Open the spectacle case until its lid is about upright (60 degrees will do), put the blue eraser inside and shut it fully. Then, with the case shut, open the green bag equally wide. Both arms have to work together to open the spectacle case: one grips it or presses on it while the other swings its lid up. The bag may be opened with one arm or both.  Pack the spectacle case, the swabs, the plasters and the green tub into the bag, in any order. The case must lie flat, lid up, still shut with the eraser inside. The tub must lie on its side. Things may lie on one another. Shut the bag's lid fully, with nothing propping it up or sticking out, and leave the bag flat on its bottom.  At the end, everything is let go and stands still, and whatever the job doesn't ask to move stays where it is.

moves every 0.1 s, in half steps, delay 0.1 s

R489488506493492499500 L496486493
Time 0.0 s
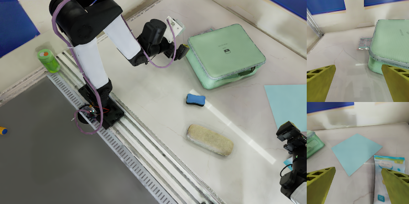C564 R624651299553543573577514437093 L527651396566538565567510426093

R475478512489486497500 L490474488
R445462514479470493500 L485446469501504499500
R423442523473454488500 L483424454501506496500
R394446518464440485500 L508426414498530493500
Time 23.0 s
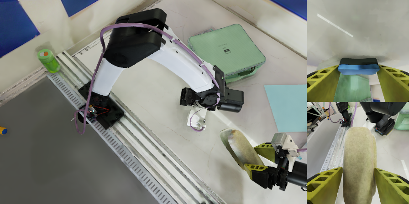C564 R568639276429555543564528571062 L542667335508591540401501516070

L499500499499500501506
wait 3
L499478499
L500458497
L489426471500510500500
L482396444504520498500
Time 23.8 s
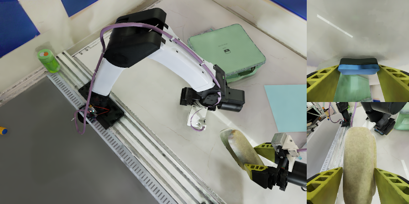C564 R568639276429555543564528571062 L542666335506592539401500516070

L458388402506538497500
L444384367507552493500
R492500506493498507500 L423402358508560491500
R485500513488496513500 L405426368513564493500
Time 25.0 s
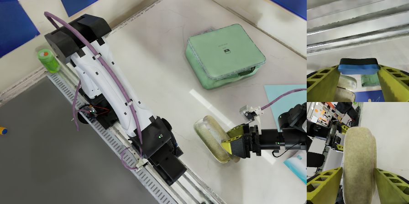C564 R550645293412547507543574552062 L515656293533590527443496582070

R400528556427514536500 L525478499498506482500
R412528546439514533500 L520476500500504483500
R447532530461516524500 L516478504501502484500
R474538522476514516500 L514478505501502484500
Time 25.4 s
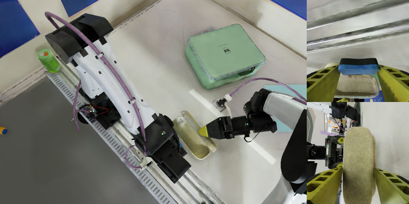C564 R535651299407535494533591525062 L517657293536590526445497583070

R490538516490512510500 L513478504500500486500
R493538510495508509500 L510480501498500490500
R495526509496508507500 L507488498
R494518503496506507500
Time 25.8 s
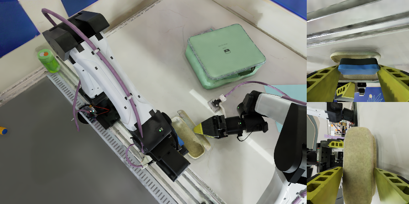C564 R535656301406533495531593521062 L518654294541587526445501584070

R494512503497506506500
R496512502497506506500
R496512502497506506500
R494512500497504506500
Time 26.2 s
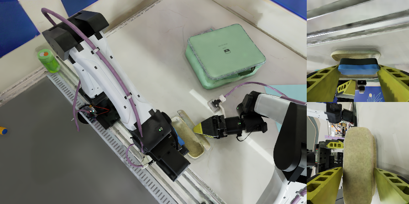C564 R535656302406533496531593520062 L518654294541587526445501584070

R496510499497504506500
R497510497
R497508497
R500506497
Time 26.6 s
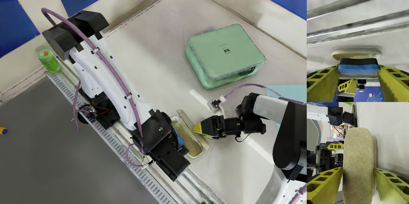C564 R534656302405530498529594518062 L518654294541587526445501584070

R500506497
R500506497
R500506497
R500506497
R500506497
R500506497
R500506497
R500506497
R500506497
R500506497 L511510505
R500506497 L524520512
R500506497 L540532519
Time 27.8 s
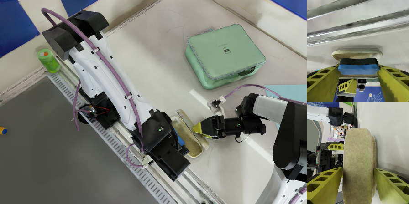C564 R534656302404529498529594518062 L519654294542587526445502583070

R500504497 L547546526
R500504497 L539556523
R500506497 L526560519503504506500
R500504497 L512558511503506506500
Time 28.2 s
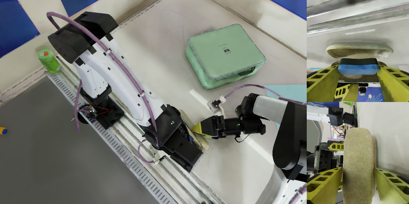C564 R534656302404529498529594518062 L527658298543587526444503582070

R500504497 L503556508500504506500
R500504497 L497544506500504506500
R500504497 L495534509
R500504497 L493528507
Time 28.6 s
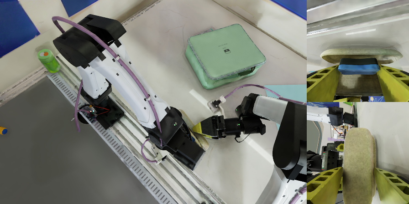C564 R534656302404529498529594518062 L529661298543587525445503584070

R500504497 L489528509502500507500
R500504497 L488528510503500508500
R501504499 L486528512503500508500
R500504497 L488524510503500506514
